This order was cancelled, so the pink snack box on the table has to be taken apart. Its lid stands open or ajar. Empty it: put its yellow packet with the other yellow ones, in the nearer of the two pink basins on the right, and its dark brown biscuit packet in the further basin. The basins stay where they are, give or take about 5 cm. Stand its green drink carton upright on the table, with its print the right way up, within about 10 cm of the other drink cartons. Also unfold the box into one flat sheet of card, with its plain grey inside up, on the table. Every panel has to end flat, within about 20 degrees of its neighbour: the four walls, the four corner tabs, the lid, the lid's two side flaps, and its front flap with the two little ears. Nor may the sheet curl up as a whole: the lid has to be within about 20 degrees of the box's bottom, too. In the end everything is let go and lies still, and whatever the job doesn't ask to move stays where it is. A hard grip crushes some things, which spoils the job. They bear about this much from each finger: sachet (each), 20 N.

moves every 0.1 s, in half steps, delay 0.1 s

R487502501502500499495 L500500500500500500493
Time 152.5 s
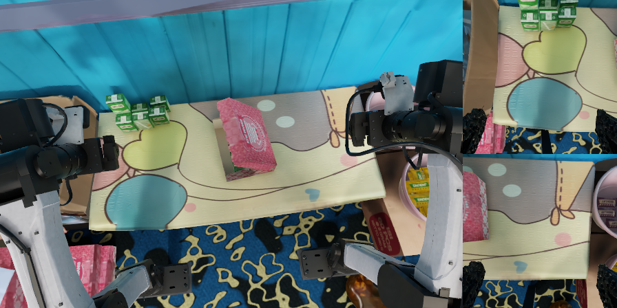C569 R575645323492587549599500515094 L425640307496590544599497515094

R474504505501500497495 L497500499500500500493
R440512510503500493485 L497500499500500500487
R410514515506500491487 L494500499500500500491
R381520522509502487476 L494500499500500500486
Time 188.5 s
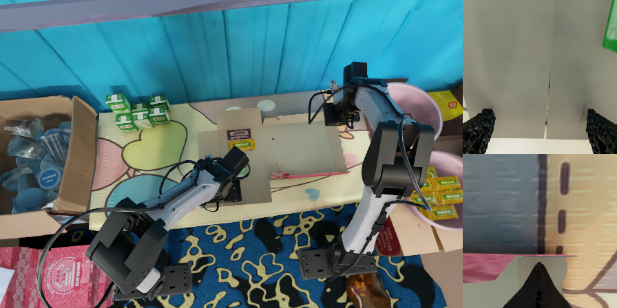C569 R581717361497598518600501509000 L489714300501600501599499513080

R500506552511500498500 L500508500
R499512550511500498500 L500508500
R501516549513500499500 L500508500
R501514549515500497500 L500510500
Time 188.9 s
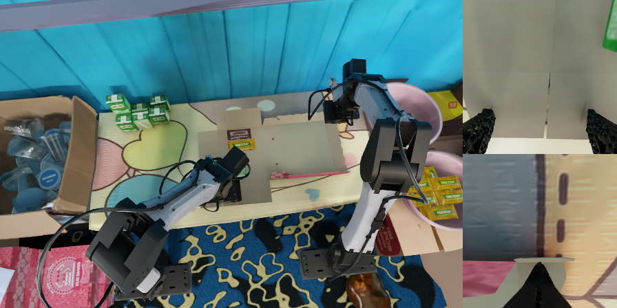C569 R581718362497599515600502508000 L489713300501600501599499513080

R501512549518498498500 L500510500
R501498549518498498500 L500510500
R501486549518498498500 L500510500
R500466545518498498500 L500510500
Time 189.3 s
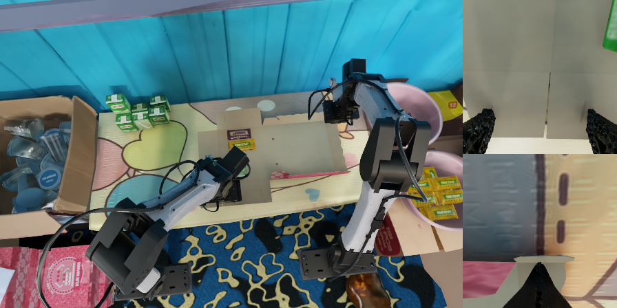C569 R581717362497599515600502508000 L489713300501600502599499513080

R501450542518498498500 L500510500
R505450511513500499500 L499510498
R508452476508500497500 L499508498
R513454420501500497500 L499508498
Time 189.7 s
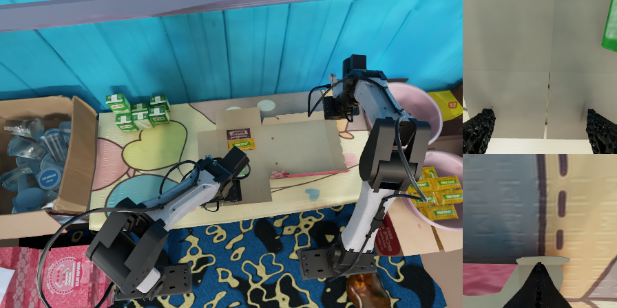C569 R581716363497599516600501509000 L489714300501600502599499513080

R518446379495500496500 L499508498
R521446366494498494500 L499508498
R523452366491498494500 L499508498
R527468376487498494500 L499508498
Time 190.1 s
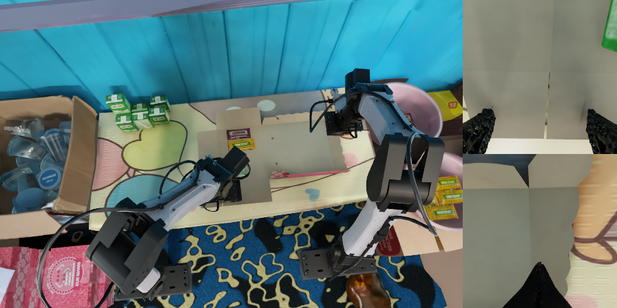C569 R580711343497599510600502509000 L489714300501600502599499513080

R527478387484498494500 L499508498
R524482418488498493500 L499508498
R521482437493496493500 L499508498
R520480461498496494500 L499508498
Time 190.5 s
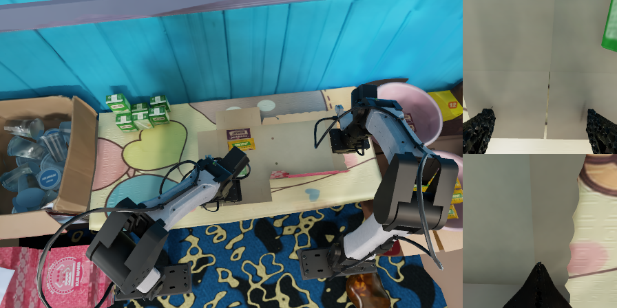C569 R581710329496600503600504508000 L489714300501600502599499513080

R519480474500496493500 L499508498
R520482483500498493500 L499508498
R518482484500498493500 L499508498
R518482484500498493500 L499508498
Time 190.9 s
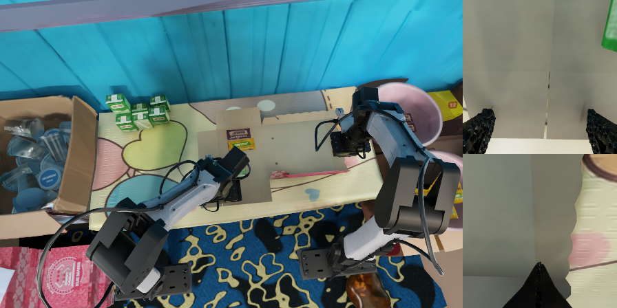C569 R581710328496600502600504508000 L489714300501600502599499513080

R518482484500498493500 L499508498
R517484486501498494500 L499508498
R512490490 L499508498
R506498494 L499508498
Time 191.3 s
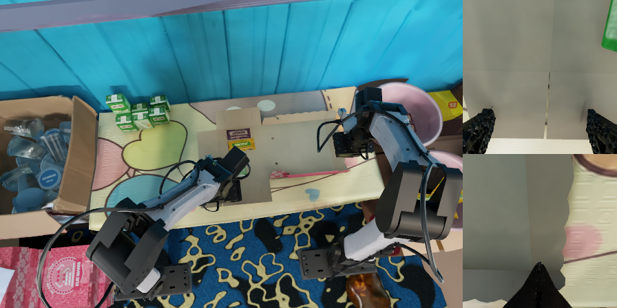C569 R583708327498600503600502509000 L489714300501600502599499513080

R502502496 L499508498
L499508498
L499508498
L499508498
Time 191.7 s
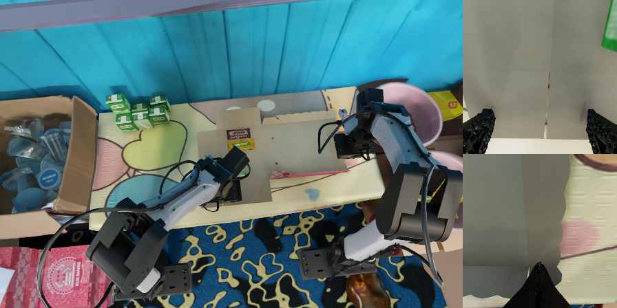C569 R583708326499600502600501510000 L489714300501600502599499513080

L499508498
R503510493 L499508498
R508520483 L499508498
R514534467 L499508498
R521540465506498498500 L499508498
R518532469511498498500 L499508498
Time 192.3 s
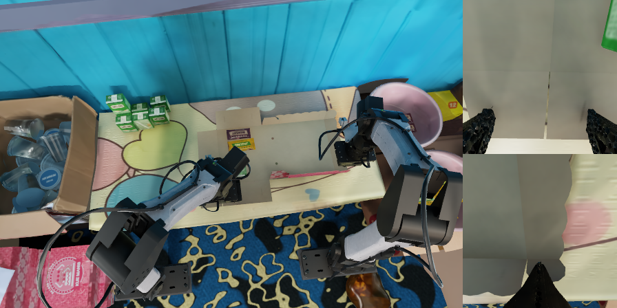C569 R585713318498600497600502509000 L489714300501600502599499513080

R514522477513498499500 L499508498
R510516489512498497500 L499508498
R507516496511498498500 L499508498
R507516500511498498500 L499508498
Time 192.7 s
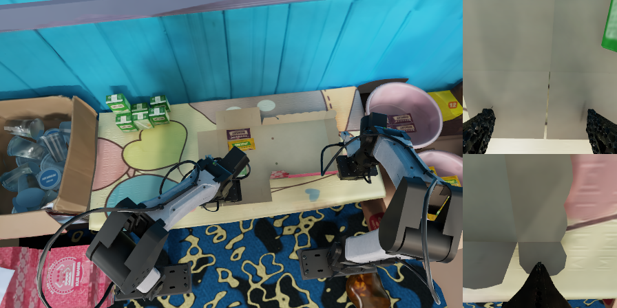C569 R586716311498600499600502509000 L489714300501600502599499513080

R508516497509498499500 L499508498
R508516505511498498500 L499508498
R506516513511498498500 L499508498
R505512518509500499500 L499508498
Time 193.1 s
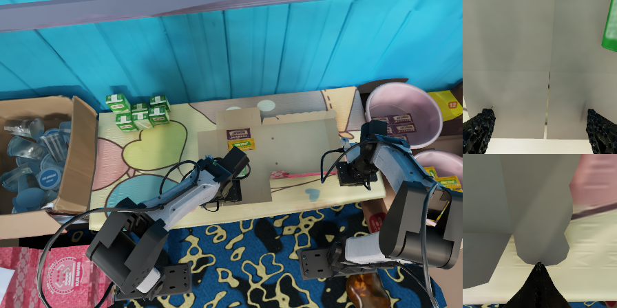C569 R586719308498600499599502510000 L489714300501600502599499513080

R504508521509500499500 L499508498
R505494518509500499500 L499508498
R505482518509500499500 L499508498
R504460521509500499500 L499508498
R503440519506500498500 L499508498
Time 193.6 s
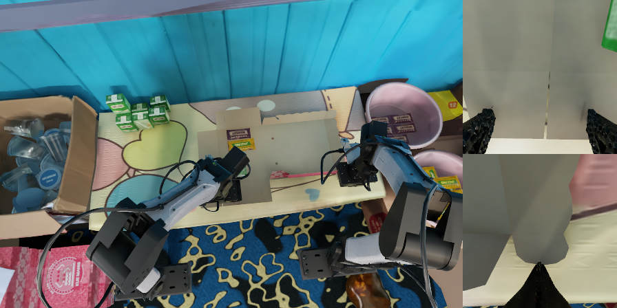C569 R587717309498600501599501510000 L489714300501600502599499513080

R498434537 L499508498
R495438555 L499508498
R483452563 L499508498
R472468561 L499508498
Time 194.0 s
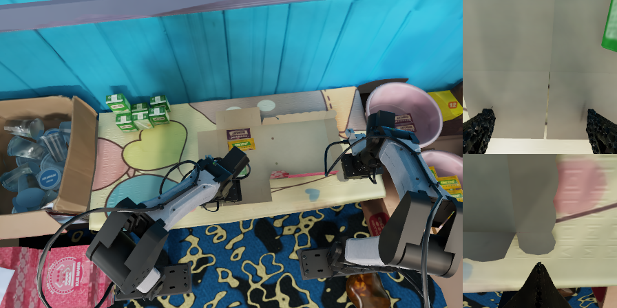C569 R587708315500600505599500511000 L489714300501600502599499513080

R445488545494502502521 L499508498
R426496533494504502521 L499508498
R391500527497506502540 L499508498
R369500529498508501530 L499508498
